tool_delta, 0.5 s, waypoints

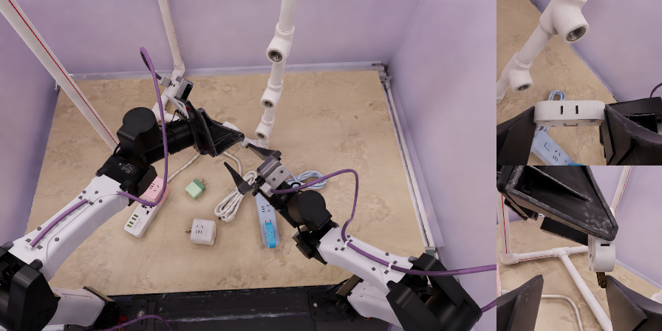R -21 656 320, -70 -22 68, 71 -20 67, 61. L -38 618 364, 85 9 51, 45 -62 -64, 65. Camera 909, 0 91 41, 100 0 0

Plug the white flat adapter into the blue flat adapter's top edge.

R501494499501500501499 L500500500499501500486
